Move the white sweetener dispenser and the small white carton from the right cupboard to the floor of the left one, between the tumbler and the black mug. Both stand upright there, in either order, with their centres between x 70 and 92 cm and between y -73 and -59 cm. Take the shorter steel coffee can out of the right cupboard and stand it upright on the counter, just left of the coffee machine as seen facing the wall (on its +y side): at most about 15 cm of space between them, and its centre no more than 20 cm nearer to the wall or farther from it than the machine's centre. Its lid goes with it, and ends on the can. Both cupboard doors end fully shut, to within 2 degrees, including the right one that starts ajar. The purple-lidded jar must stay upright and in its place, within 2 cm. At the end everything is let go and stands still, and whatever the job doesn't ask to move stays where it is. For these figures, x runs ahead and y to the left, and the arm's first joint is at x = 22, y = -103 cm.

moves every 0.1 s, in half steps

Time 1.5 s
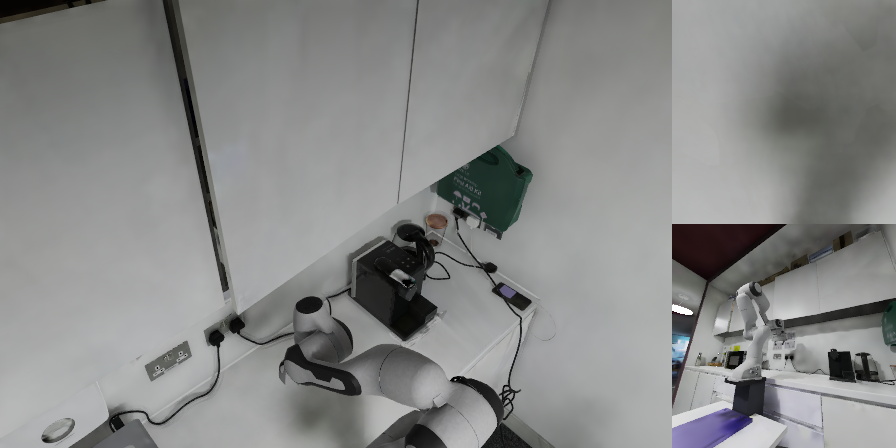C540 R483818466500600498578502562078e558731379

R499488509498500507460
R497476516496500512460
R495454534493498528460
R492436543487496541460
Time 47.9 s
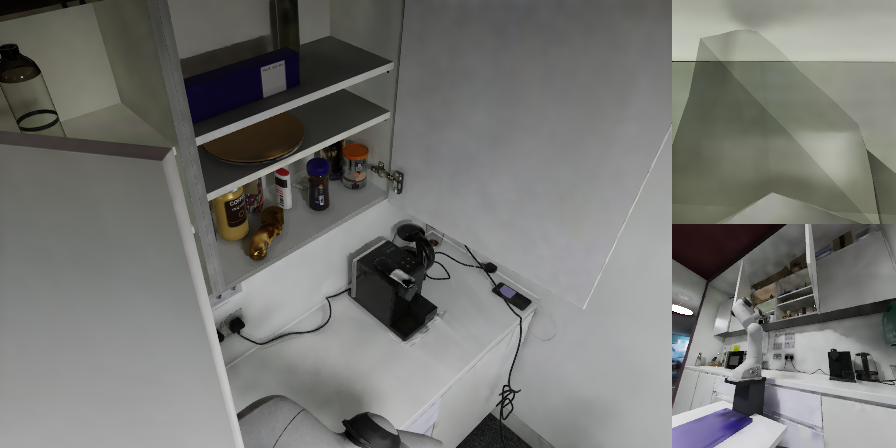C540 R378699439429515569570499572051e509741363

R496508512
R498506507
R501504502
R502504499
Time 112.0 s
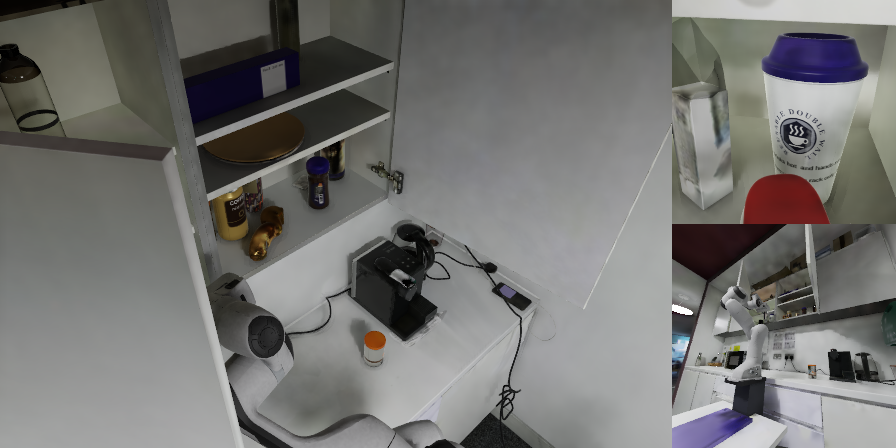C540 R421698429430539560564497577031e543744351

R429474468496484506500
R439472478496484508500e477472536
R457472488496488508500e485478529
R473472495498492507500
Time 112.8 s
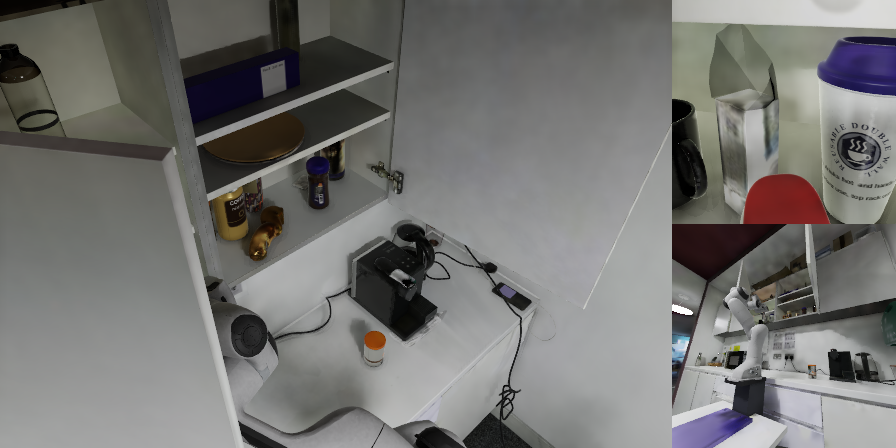C540 R411697424426540554559498581031e540740355

R491480499500496506500
R494486500
R494494502
hold
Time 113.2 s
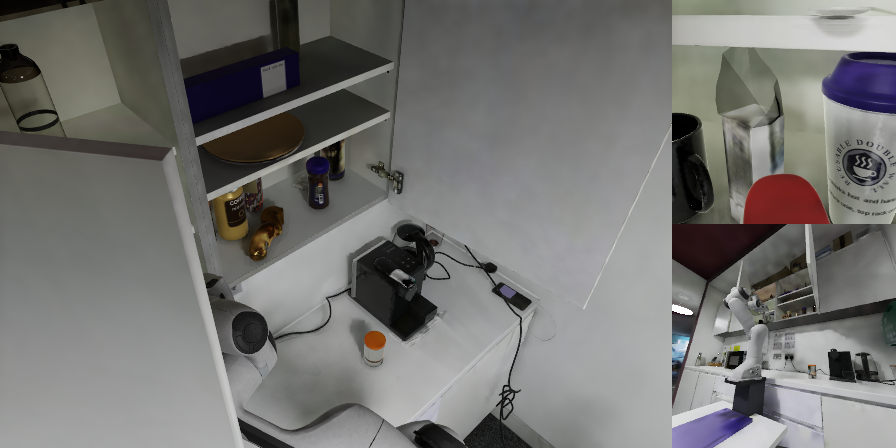C540 R410695424424538553557500582031e539739356

hold
hold
hold
hold
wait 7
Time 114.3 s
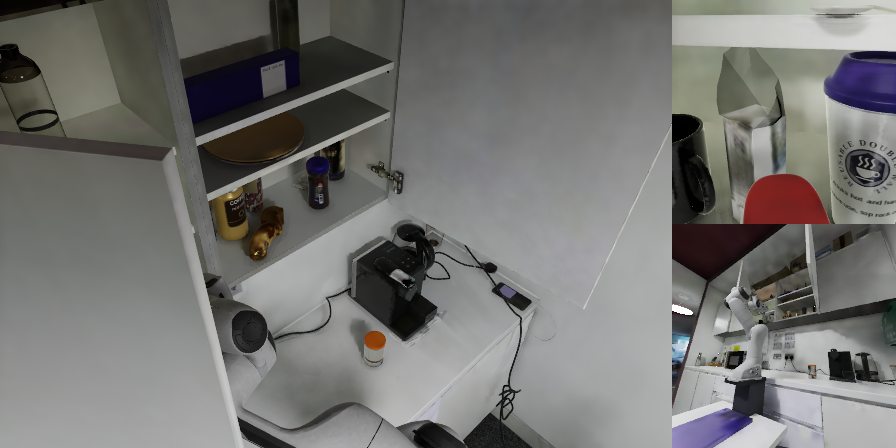C540 R410695424424538553557500582031e539739356

hold
hold
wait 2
R491502510
R476504522
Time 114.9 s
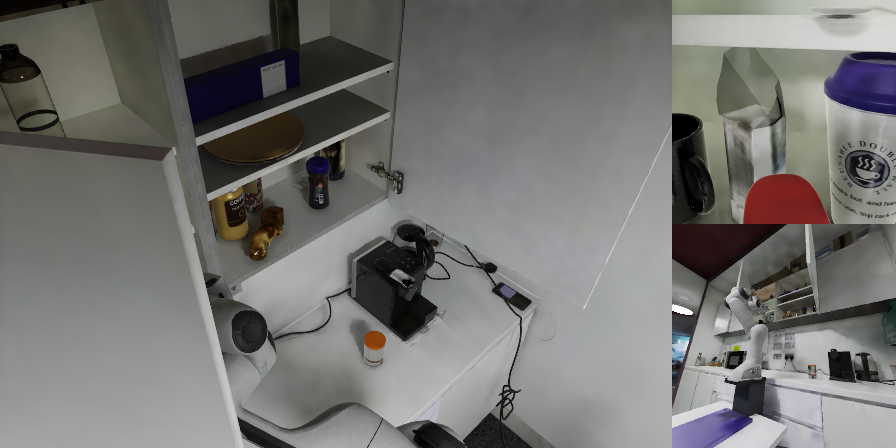C540 R410695425424538553557500582031e538739357

R455508540
R434510554500498500500
R437506548
R433502550496492499500
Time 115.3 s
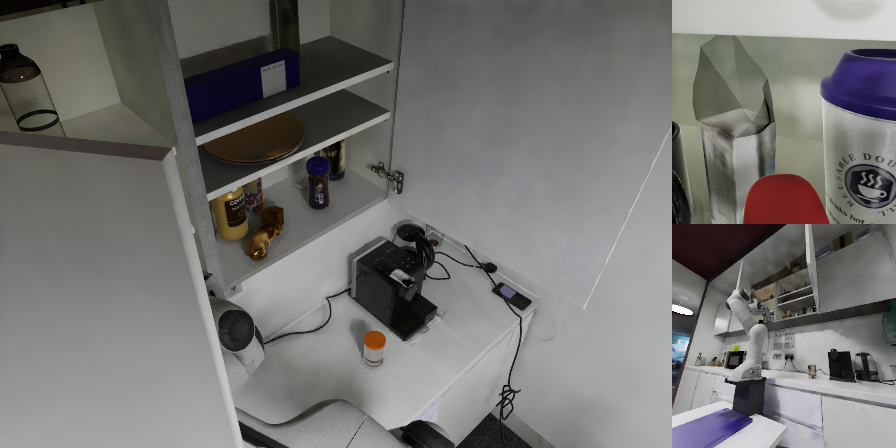C540 R404697431425537556559498581031e533738358

R437498544496492499500
R448494532496492499500
R453496528496492499500
R457498522498494501500
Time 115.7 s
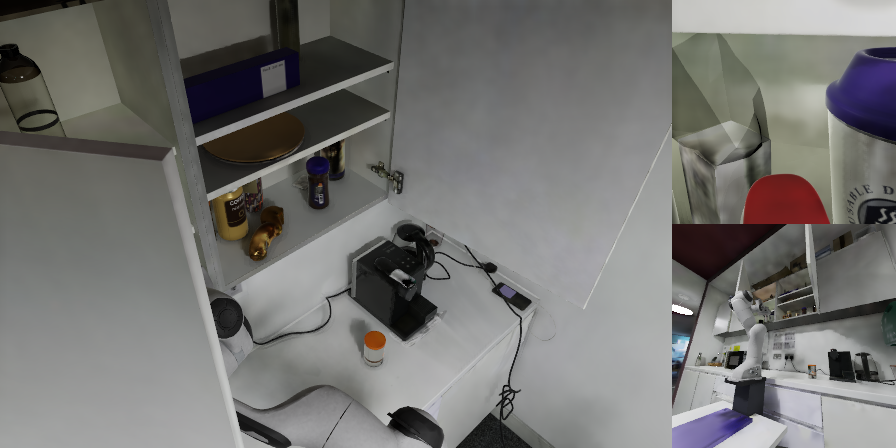C540 R398698436424538554558500582031e528736363

R461500521
R466500517
R471502515
R472502512
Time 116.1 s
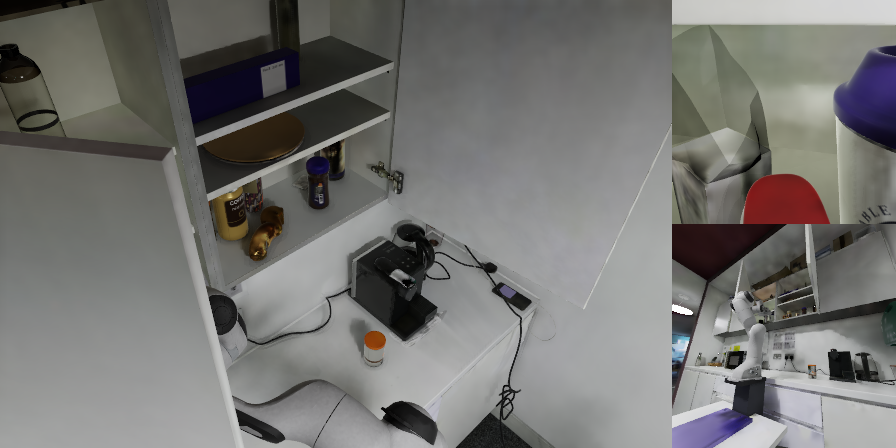C540 R394699438424537553557500582031e526735365

R474504511
R478508510
R480512509
R483512506
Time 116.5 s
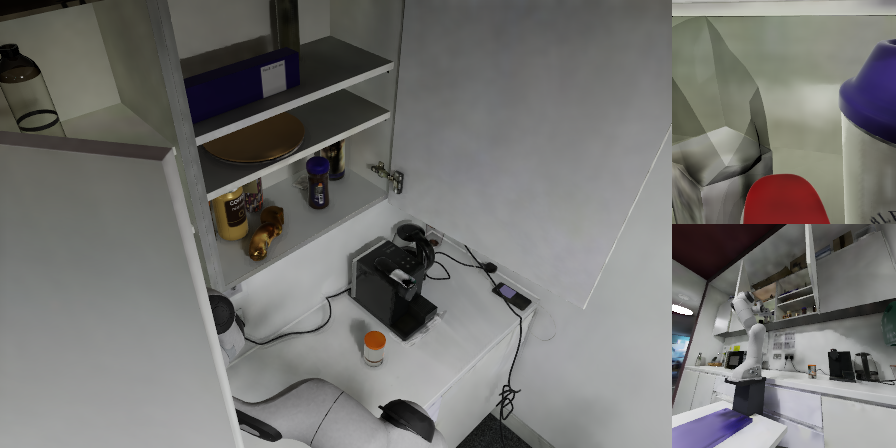C540 R393700438424537553557500582031e525735366

R485510505
R488508507
R489508506
R489506506
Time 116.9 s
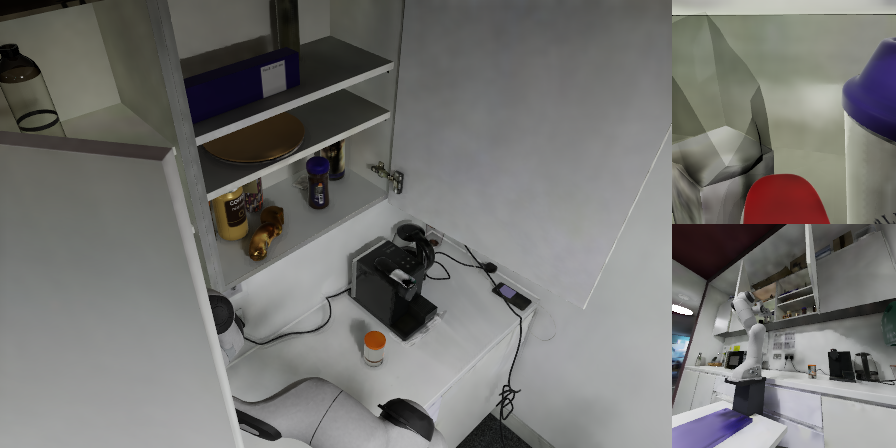C540 R392700439424537553557500582031e525734366

R489506504
R492506501
R492506496
R496506495
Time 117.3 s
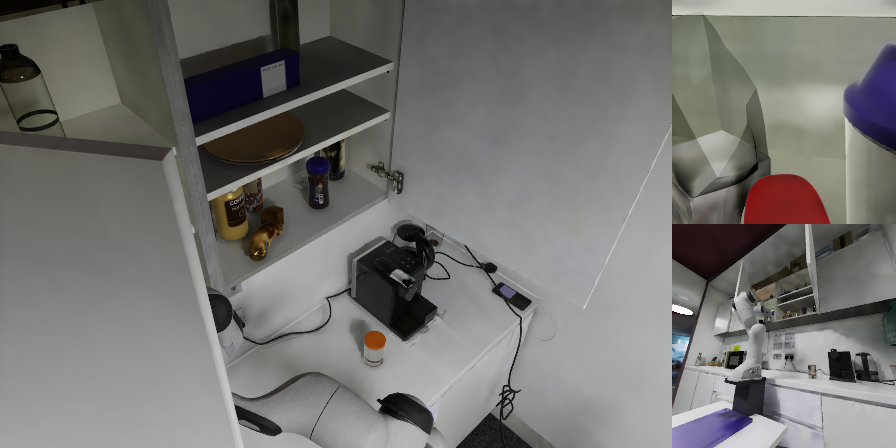C540 R392700440423536553556499583031e525733368

R498506494
R501506496
R501506496
R501506496
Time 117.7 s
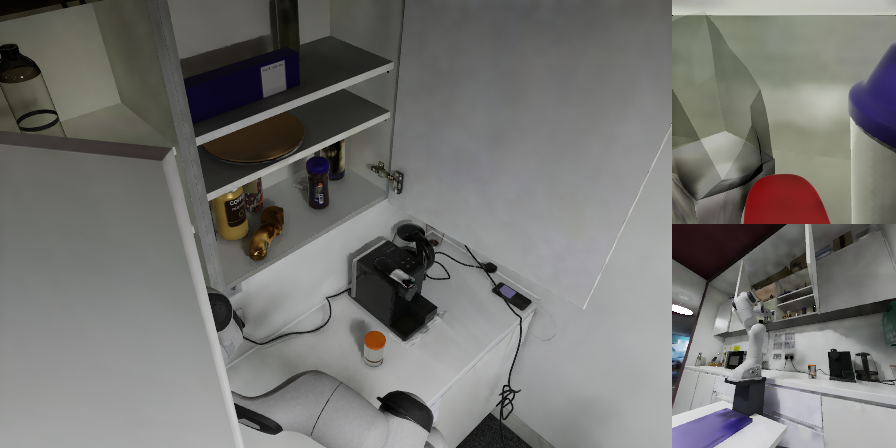C540 R391700440423537552556500583031e525733369

R501506497497500497514
R501506497497500497509
R501506497499500498506
R504500501
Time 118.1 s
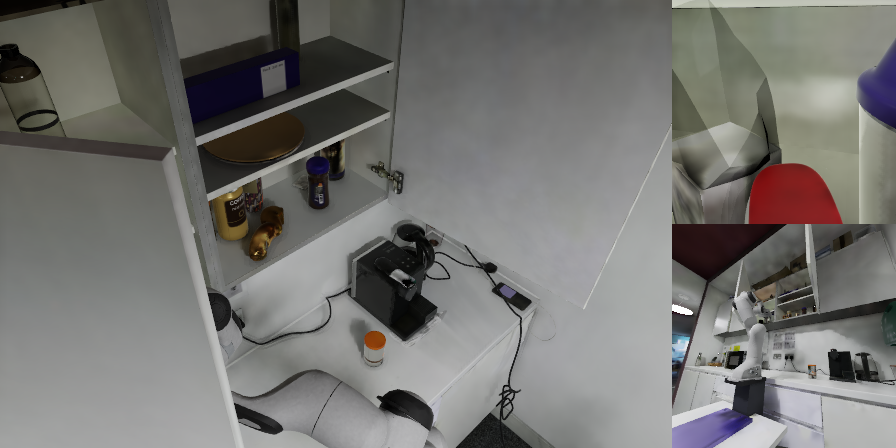C540 R391701439423538551555500583037e525733369

R505496502
R505496502
R505496502
R505496502
R517490494
R529484485
R544476474
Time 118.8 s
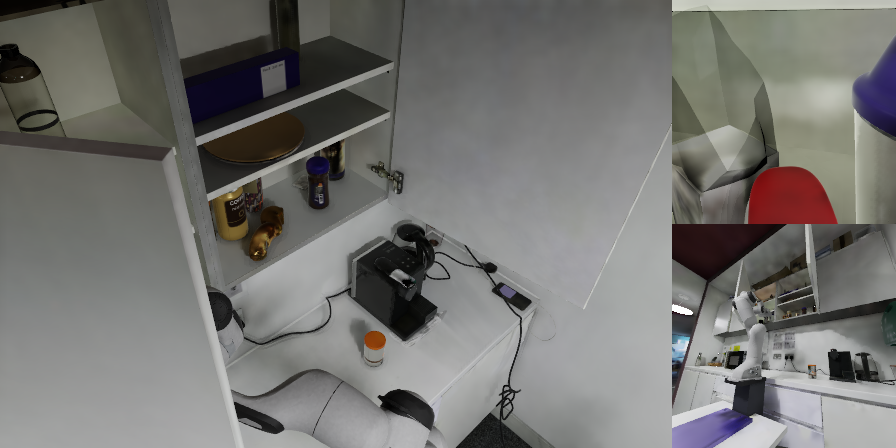C540 R392700439423538551555501583038e526733369

R557472462
R563472458
R563474458
R557480462
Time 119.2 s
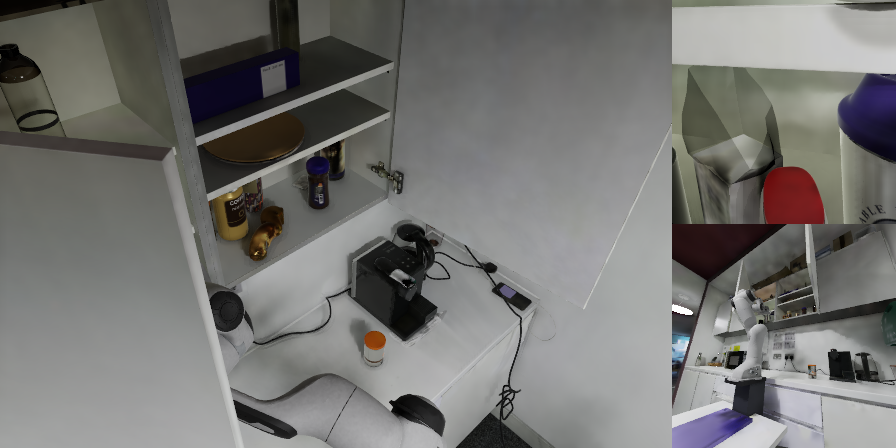C540 R398695434422537551555501583038e531733367

R548486468
R542492474
R531498480
R528500483
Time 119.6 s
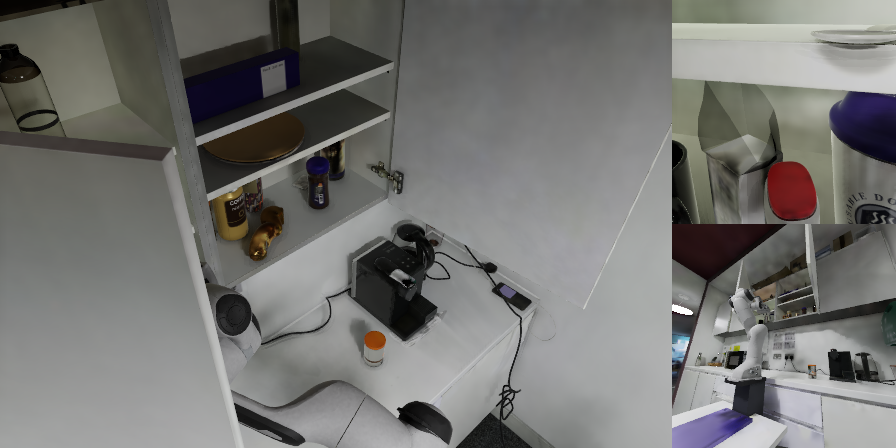C540 R402692431423537552556500583038e533735364

R528500483
R527498482
R530498478
R530496476
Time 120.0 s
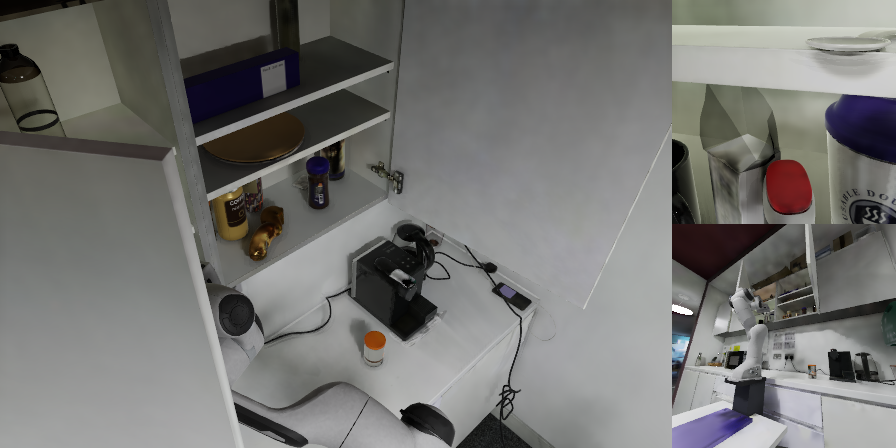C540 R404691430423537552556500583038e534735364

R527498480
R524502483
R519504487
R517506488
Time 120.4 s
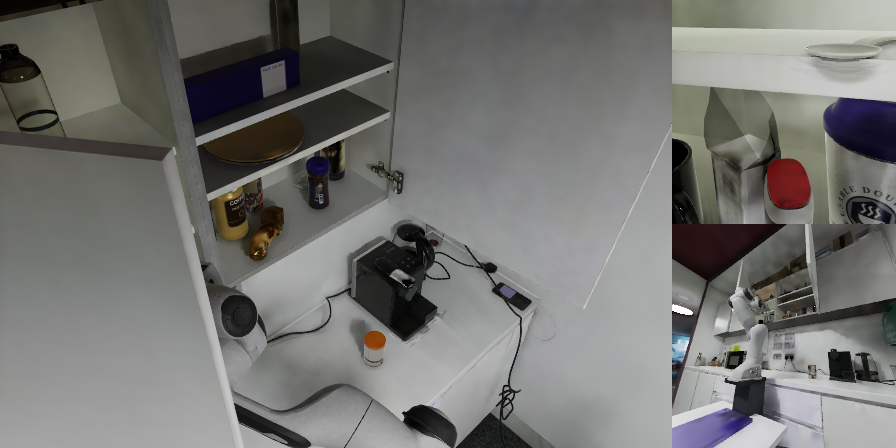C540 R405691430423537552556499583038e535735363

R515506488
R515506488
R515504488
R512502491
R507502495
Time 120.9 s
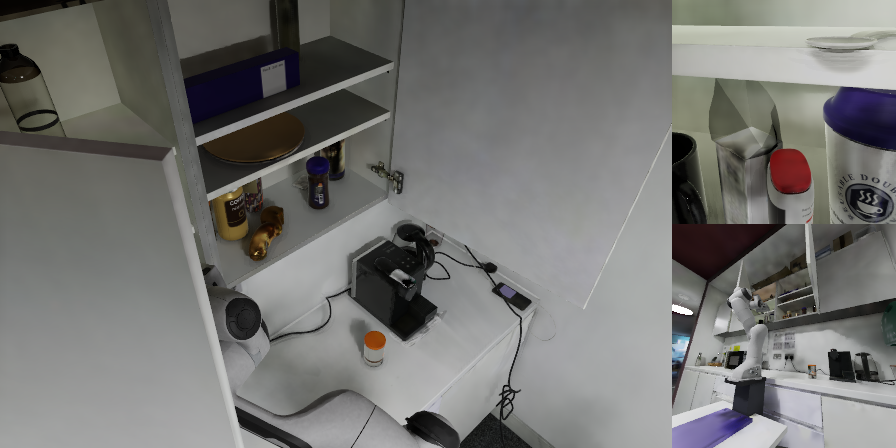C540 R407691428423538552556500583038e536737361

hold
R497500503
R496500506
R496498506
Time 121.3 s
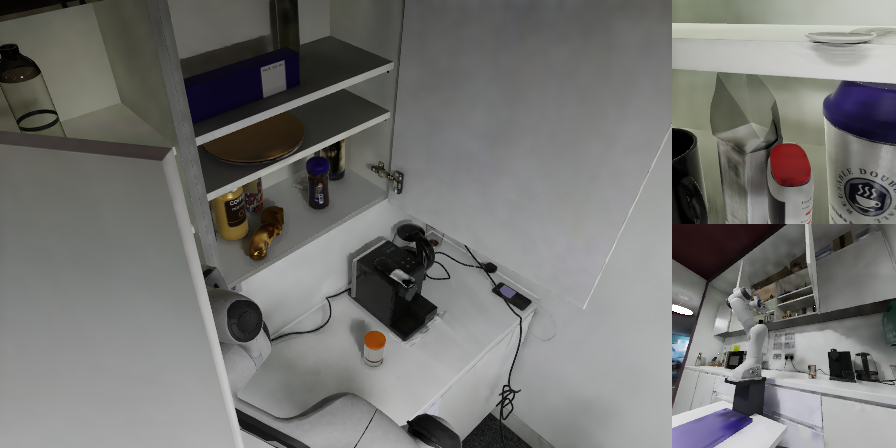C540 R407692428424538552556499583038e536737360

R495496504
R495496504
R494496502
R494496502
R494496500
R494496500
R494496500
R493496498
R493496498
R493498498
R494500500
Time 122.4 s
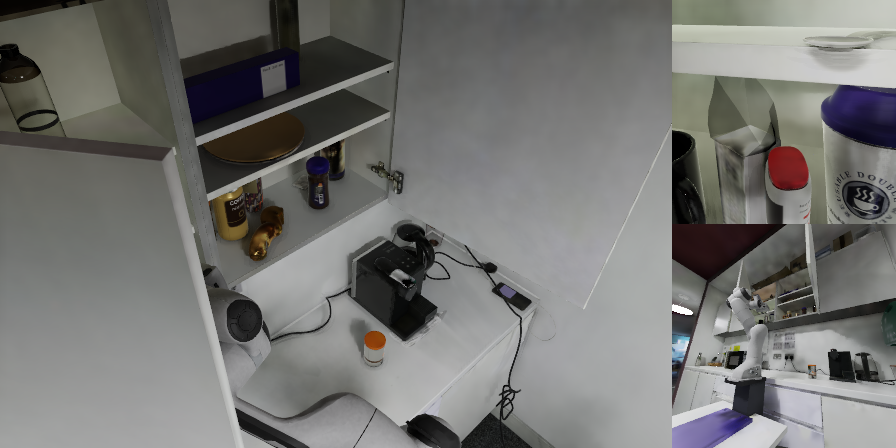C540 R407691428424537553556499583038e536737360

R496500501
hold
hold
hold
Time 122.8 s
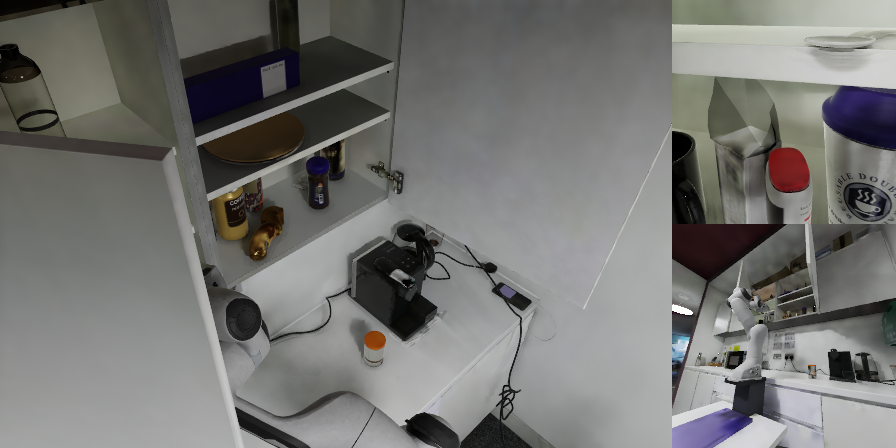C540 R407691428423538552556499583038e536737360

hold
hold
hold
R502504493498494501494
R504508488499488503494
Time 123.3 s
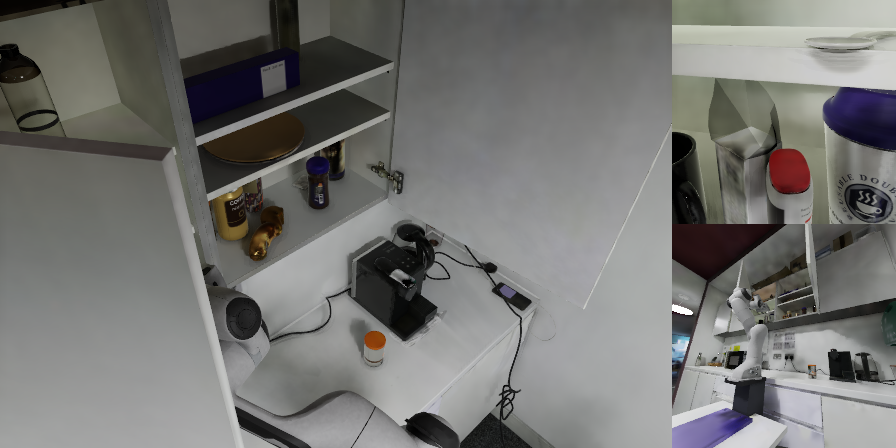C540 R406691428423538551555500583031e536737361

R509516478496474506487
R515524471495464508487
R525540463490452512487
R529552457484446514495
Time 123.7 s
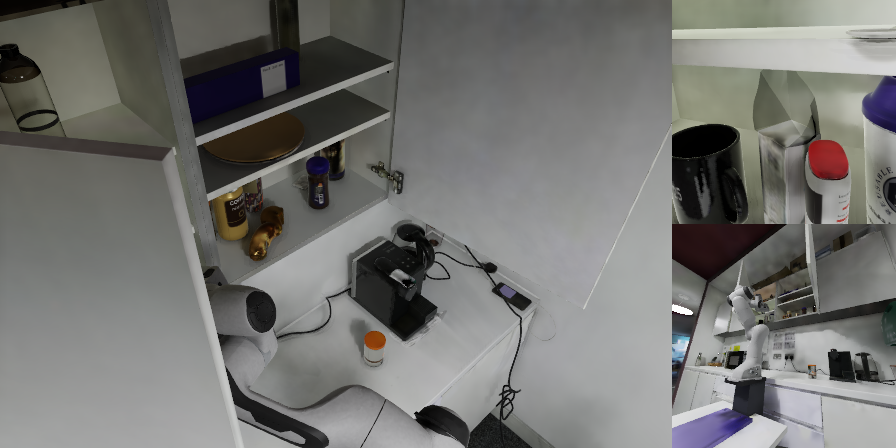C540 R408693423413536535539504592008e543735364

R534564447479440514493
R536570440476438515496
R540574434472436517500
R545576431469436515500
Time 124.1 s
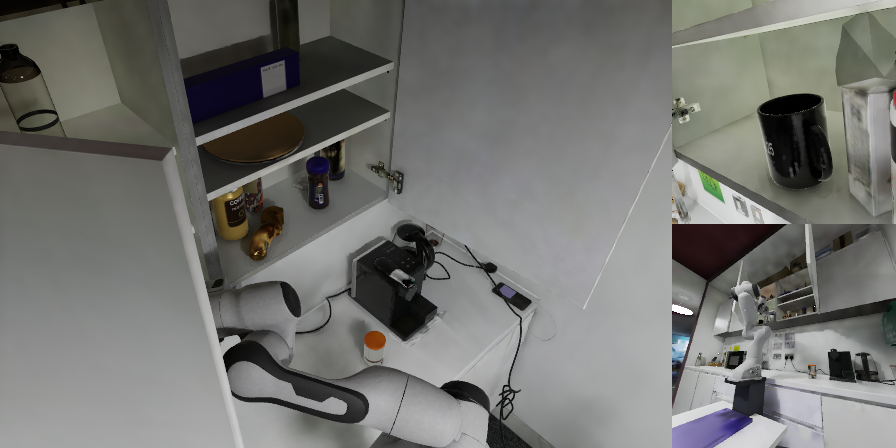C540 R412701413405531499505519598000e558733376

R546578428466438512500
R550578427465438510504
R555580423463436509500
R562580420462436507500
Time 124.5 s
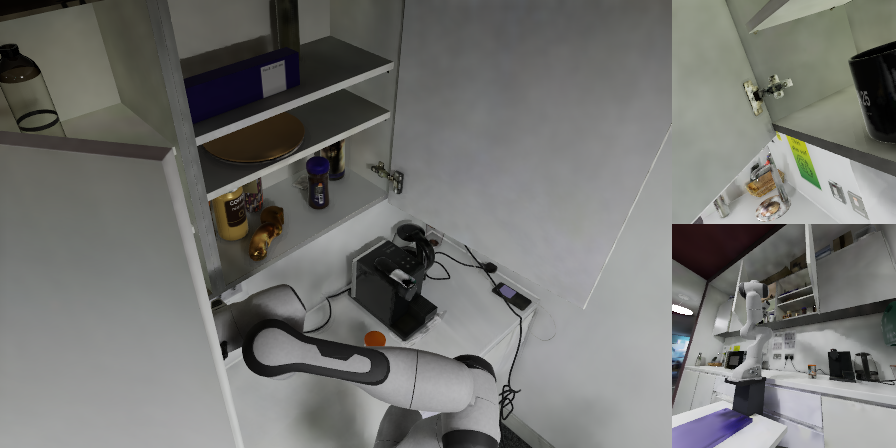C540 R414711402410521463471535589000e567732390

R569578420462434507500
R571578421463434509500e559522591
R571576421462434512500e548520591
R568578422461434514500
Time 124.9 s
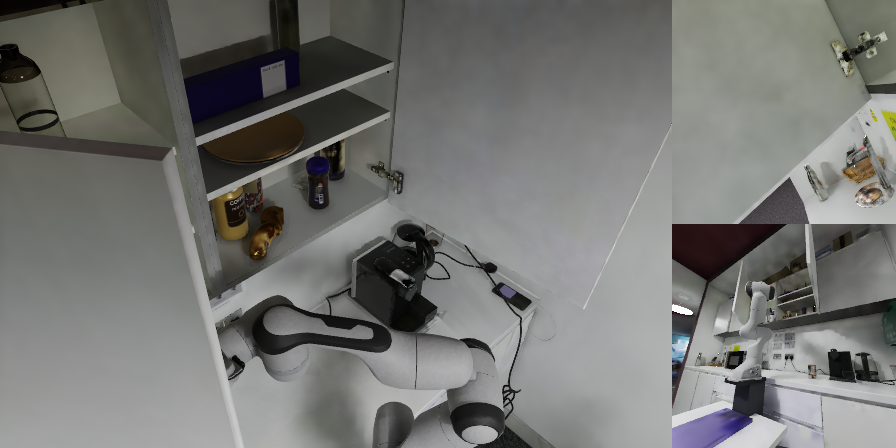C540 R420721389428507431442547567000e571733402

R562578420459436517500
R558576419457438518500
R550574416457440522500
R541572413456442525500
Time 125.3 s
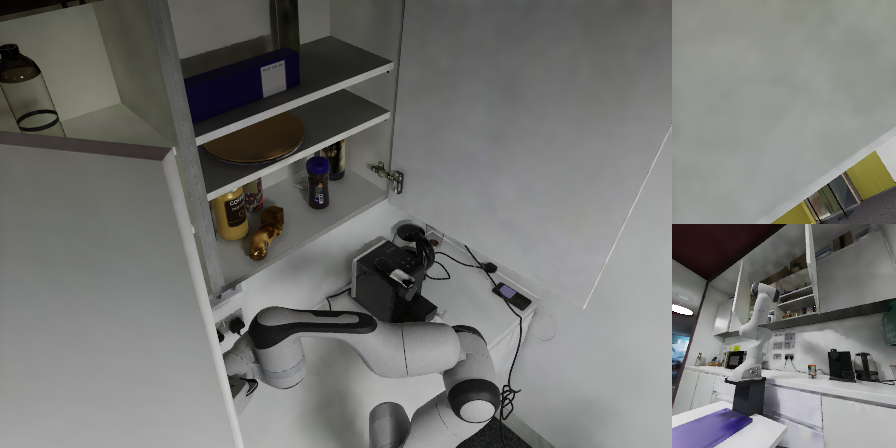C540 R428730376454484413419549534000e569732412

R529570409453446528500
R520570403450450531500
R512564393446458534500
R510560386445464535500
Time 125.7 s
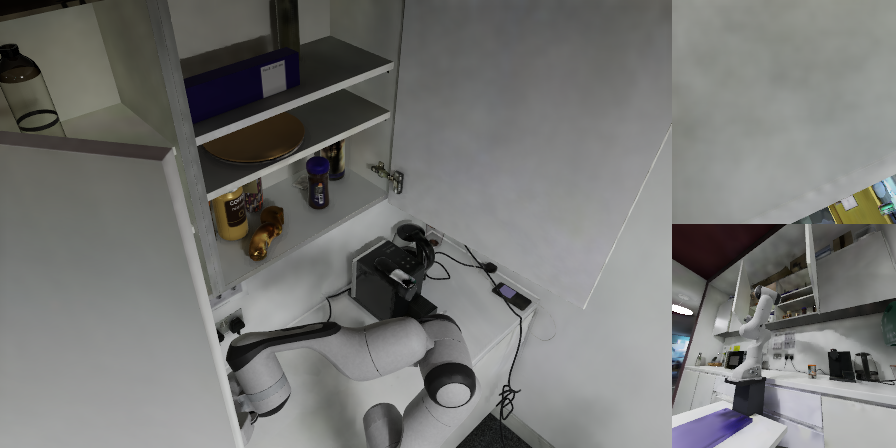C540 R431737362482455413407536501000e555729416

R507552374443474536500
R507544368441480536500
R506528359438488535500
R504512354438494533500
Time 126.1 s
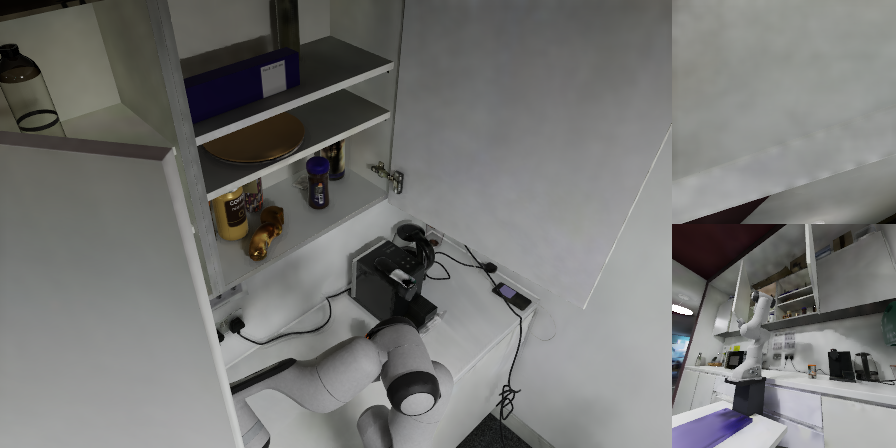C540 R433742342501427432402513485000e534726409

R502482363446500526500
R501460374454502521500
R502440412469502515500
R506428445478500510500
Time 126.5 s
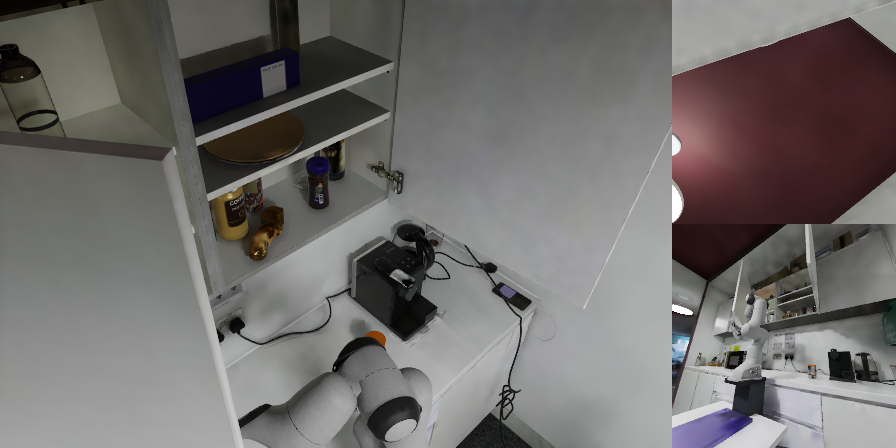C540 R432737323507414450401499487000e521727398

R506430476488498507500
R506438494492498503500
R506462500
R510480498
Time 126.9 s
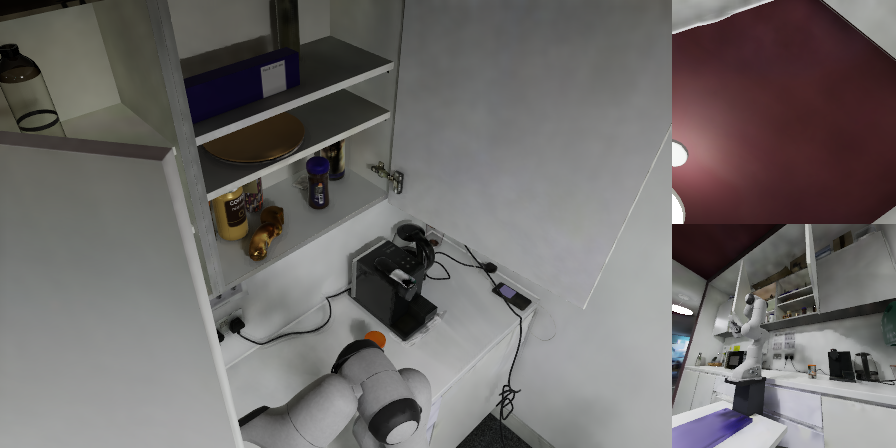C540 R431728322511411455401493489000e521727397

R512492498502496495500
R514496497504494494500
R514496497504494494500
R514496497502494495500
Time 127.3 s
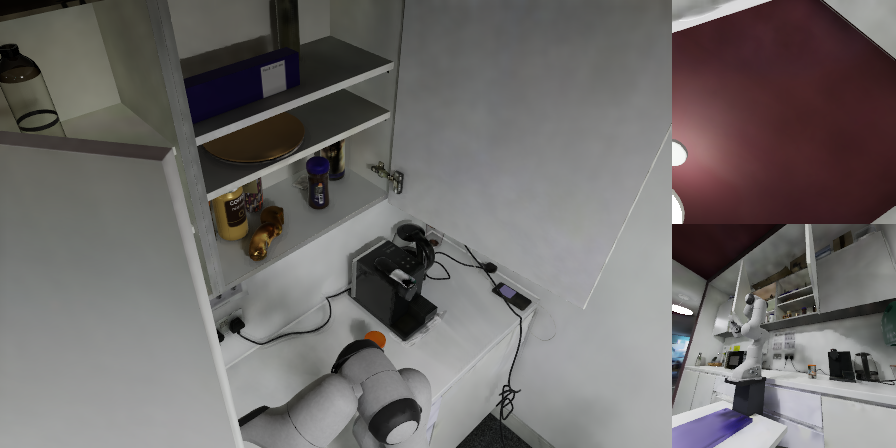C540 R431728322511412455401494489000e521727397

R515494499502494495500
R513494502502496495500
R510498505
R507500508
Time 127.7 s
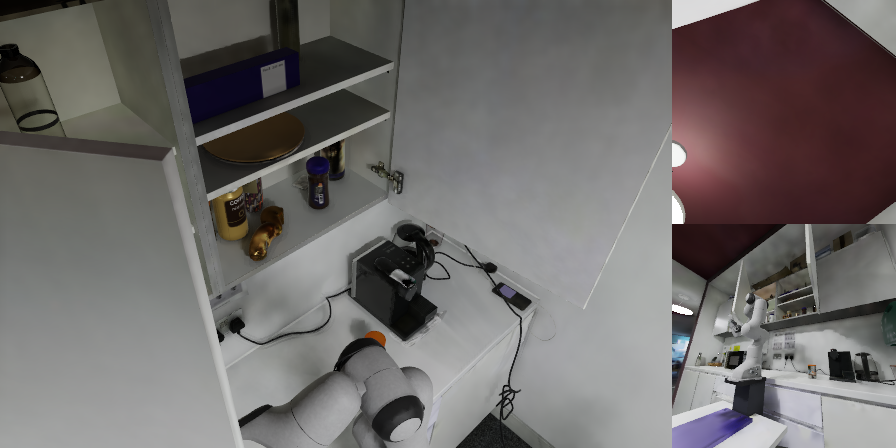C540 R433727321510412454401495488000e522726398

R505504507
R501504504
R498504501
R496502501
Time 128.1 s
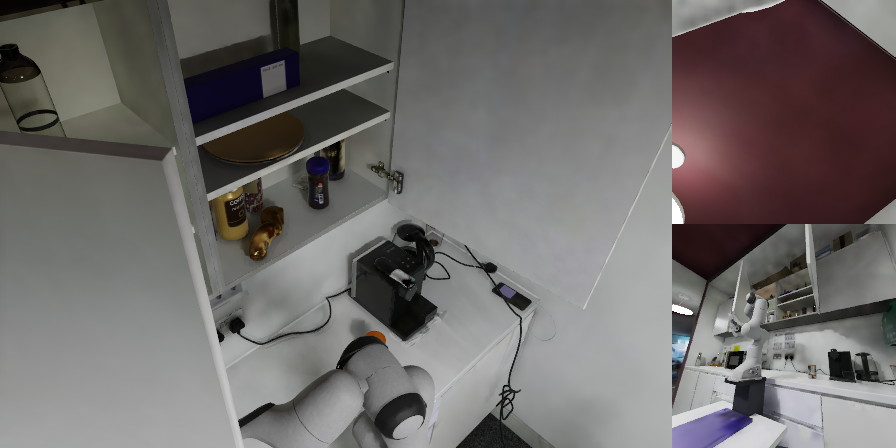C540 R433728322509412454401497487000e524726399

hold
hold
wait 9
R504500511498498501500
R508500527496498499500
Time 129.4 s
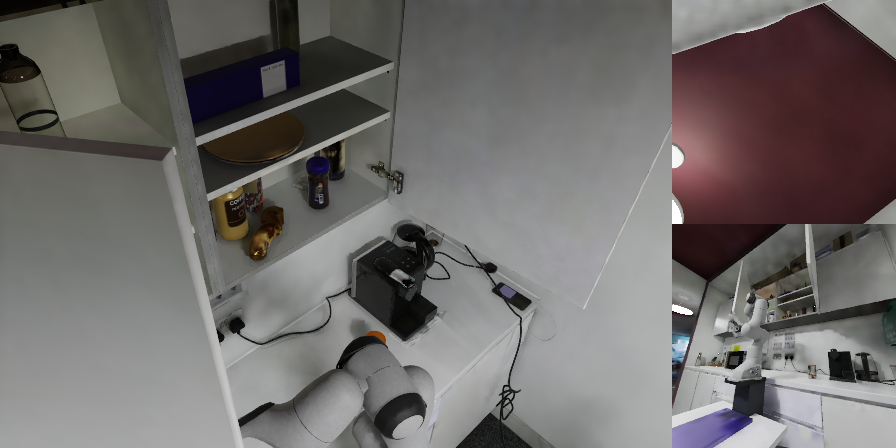C540 R433727322509412454401497488000e524726399

R513500542493498498500
R519500553490500497500
R522502556490500495500
R524502555490500495500
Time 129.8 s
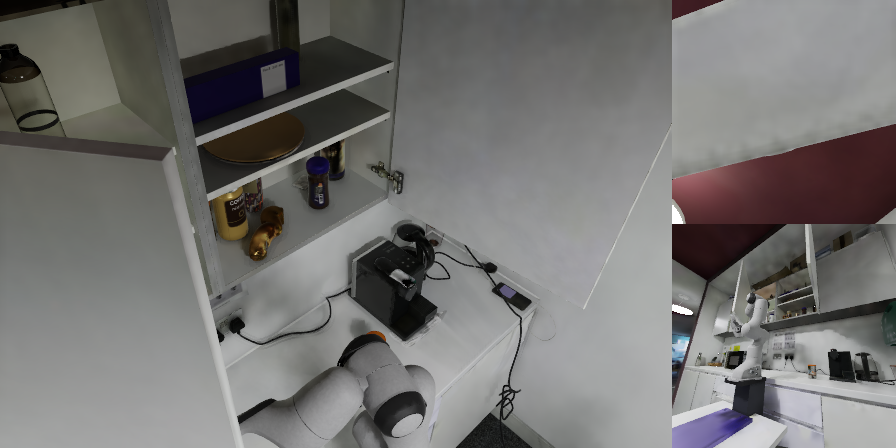C540 R433728327509411456401496487000e524726400

R526500554490500495500
R524500553489502493500
R522500554489502493500
R522500556489502493500
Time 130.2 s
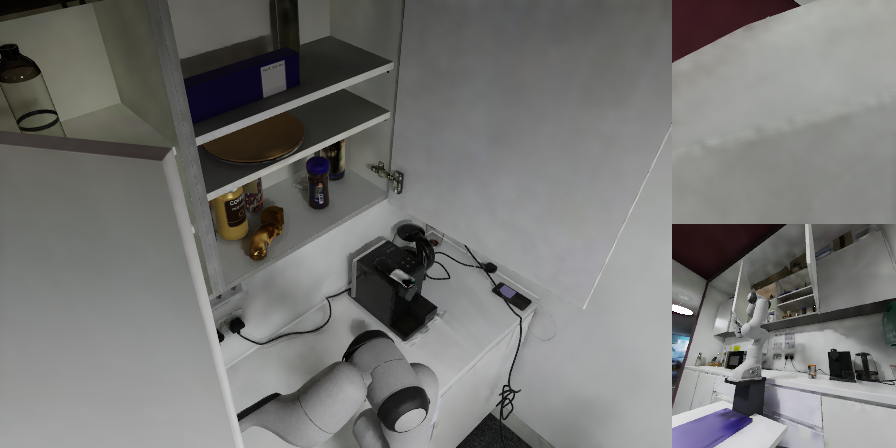C540 R435728332508410458401497487000e527726402

R523500564487502494500
R524498572487502492500
R525498591484504491500
R526498608482506492500
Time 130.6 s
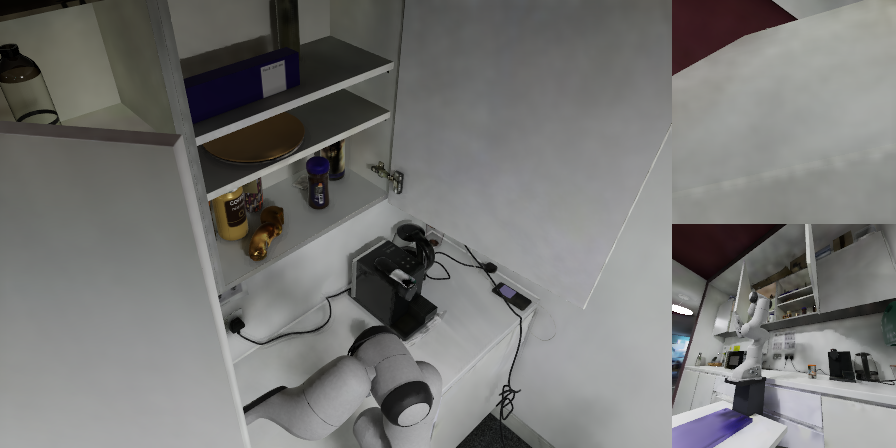C540 R436728340506408461401498488000e530725406

R526498631480508490500
R525498646480510490500
R522498654480512490500
R518500655482514492500e560508566
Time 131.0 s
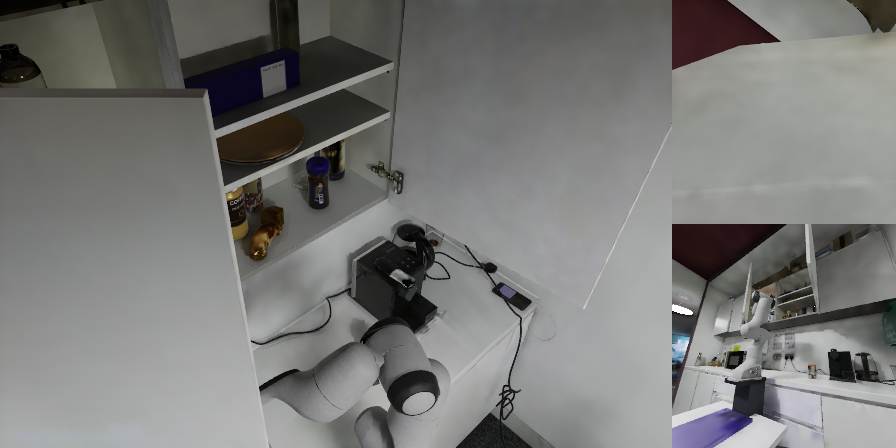C540 R437727359502405468400501493000e535726412

R513500648485516493500e556510561
R513500640487516494500
R510500626490514497500
R506502617495514498500
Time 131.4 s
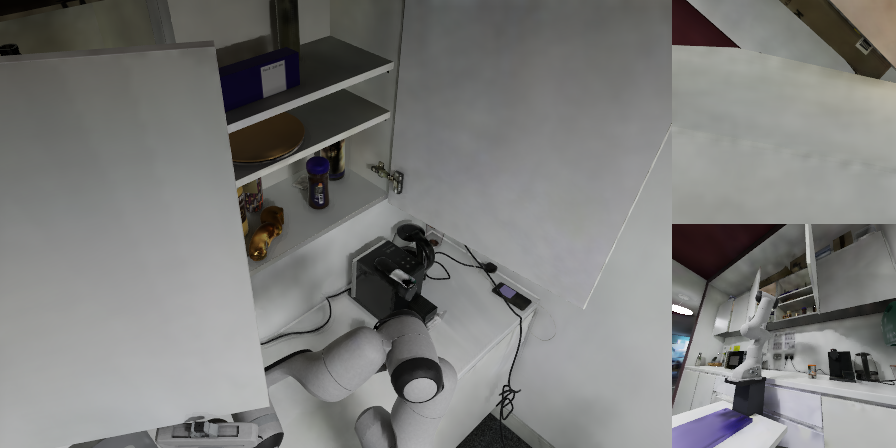C540 R435727380496403474400503502000e540727418

R502504610499516496500
R496504606501518496500
R491504599502518495500
R487502594504518494500
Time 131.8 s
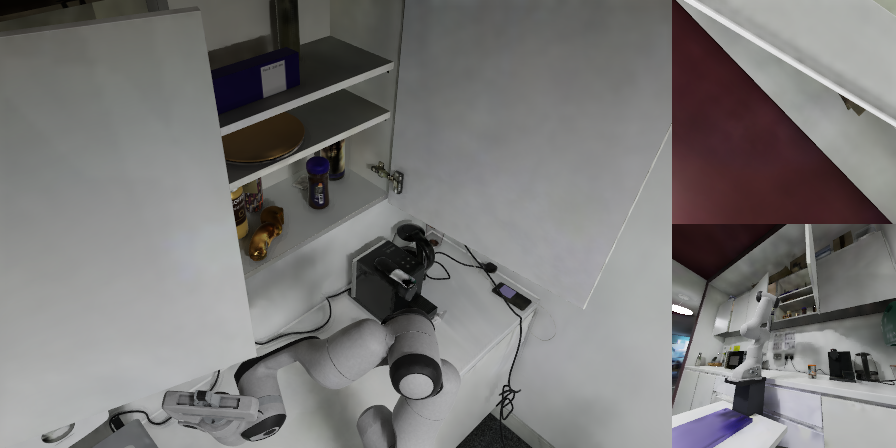C540 R433728397492403476401505512000e542727419

R480498586506518494500
R476496581508520493500
R472496576511520494500
R468498571511520494500
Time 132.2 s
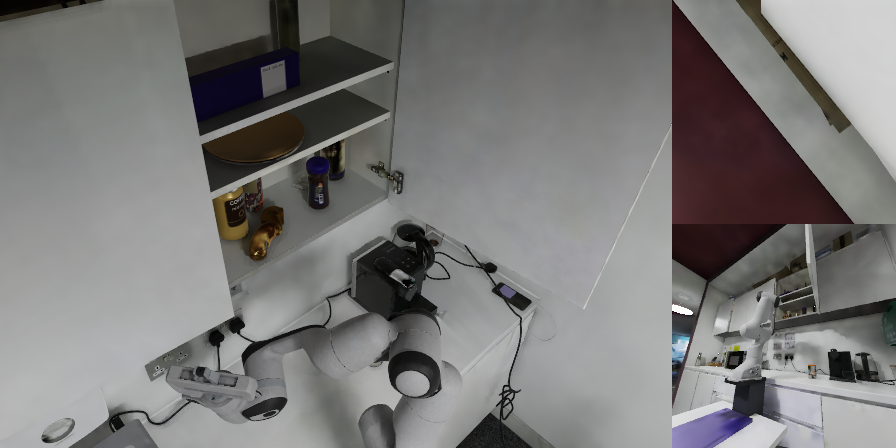C540 R430727410486404475403508523000e543727420

R464500566512518491500
R459504562512518491500
R454508555511516490500
R453510551513516489500
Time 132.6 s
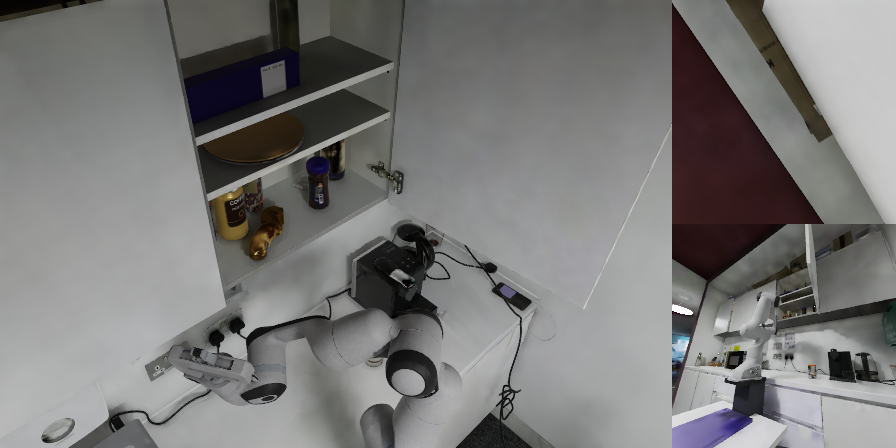C540 R426726421480405475406511533000e543727420

R451510547513516489500
R452510545512514491500
R456508542512514491500
R457508539512512491500
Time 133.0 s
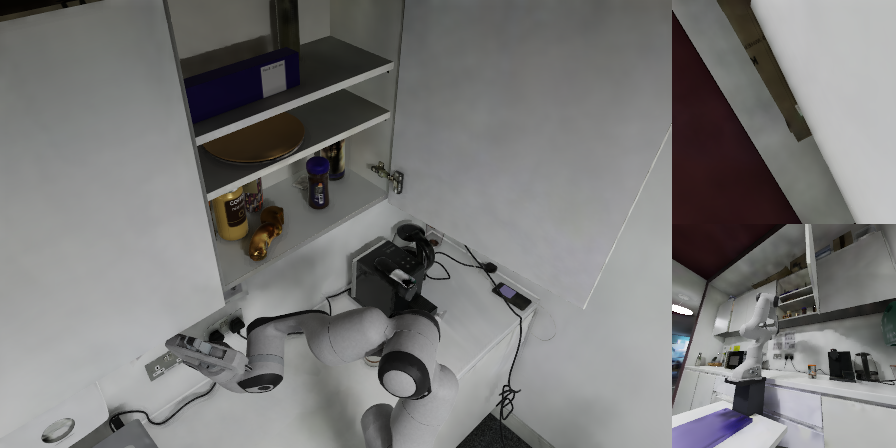C540 R421726428474407474409514540000e540727419

R456508537509512490500
R459508534509512490500
R462508531507510491500
R465508526506508494500
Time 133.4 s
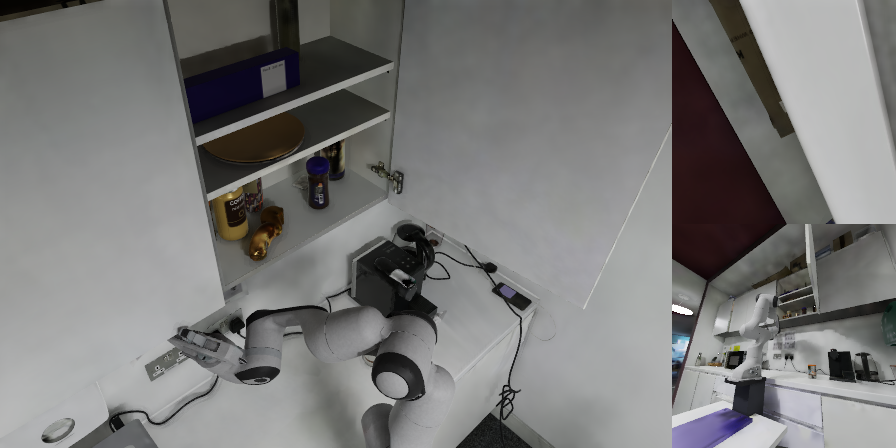C540 R416726433469409473413516546000e538727418

R473508518505506496500
R478508510505504496500
R480508509503504497500
R480508509503504497500
R480508509503504497500
R480508509503504497500
R480508509503504497500
R480508509503504497500
R490518502505504496500
R500528494504504494500
R527544492507504491500
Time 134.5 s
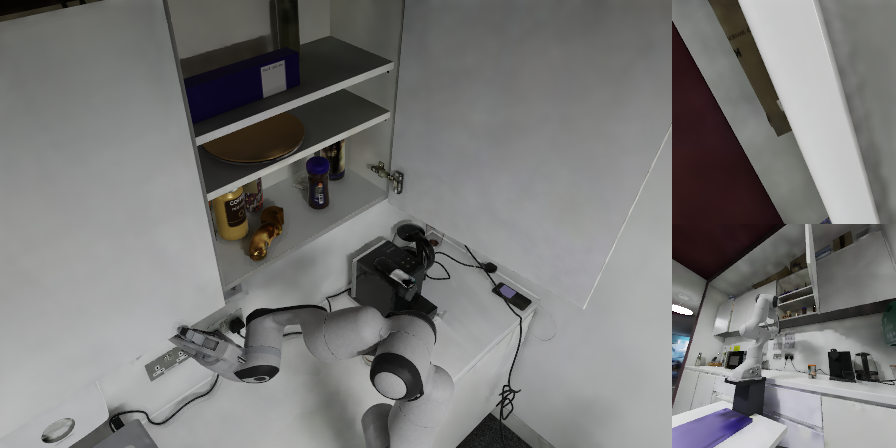C540 R416727433468409472413516546000e538727418

R556558490510504488500
R600552513512504481500
R638536535513504478500
R669510562514506474500
